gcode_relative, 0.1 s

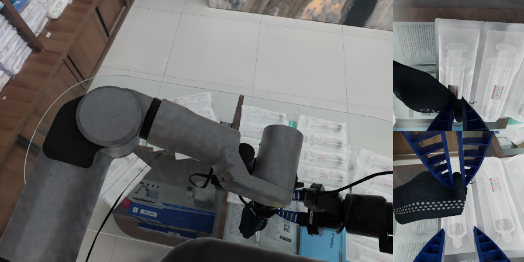R 280 -172 12, 7 81 -58, 100 -9 0, 29. L 286 -120 50, 5 -13 -99, 100 4 5, 9. Camera 130 20 730, 41 7 -91, 18 -98 0

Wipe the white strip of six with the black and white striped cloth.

T1 G91 G1 X0.0 Y0.0 Z0.0 A0.0 B0.0 C0.0 S0.0
T2 G91 G1 X14.6 Y0.0 Z-0.5 A-0.5 B-2.0 C-0.2 S0.0
